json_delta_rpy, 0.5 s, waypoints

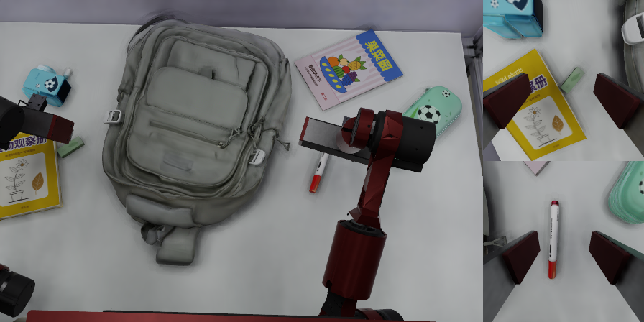R 432 -191 73, 27 -8 -96, -28 -96 0, 57. L 457 387 82, 26 -6 -96, -24 -97 0, 72. Camera 73 -7 969, 35 1 -94, 3 -100 0

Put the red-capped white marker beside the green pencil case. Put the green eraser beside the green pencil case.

{"right": {"position": {"x": 1.9, "y": 11.5, "z": -3.2}, "rotation": {"roll": 1.1, "pitch": 3.2, "yaw": -2.4}}, "left": {"position": {"x": -2.5, "y": -1.3, "z": -3.6}, "rotation": {"roll": 0.0, "pitch": 0.3, "yaw": -5.3}, "grip": 0.75}}
